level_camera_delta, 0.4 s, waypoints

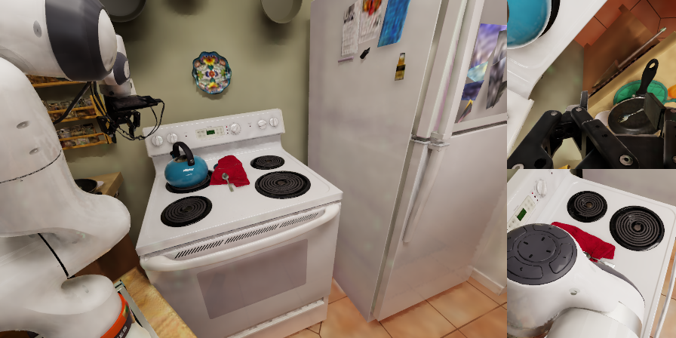R -514 186 760, -29 95 14, -52 -3 -85, 63. Camera 462, -4 43 90, 100 9 0

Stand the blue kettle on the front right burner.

R638485597485510472501
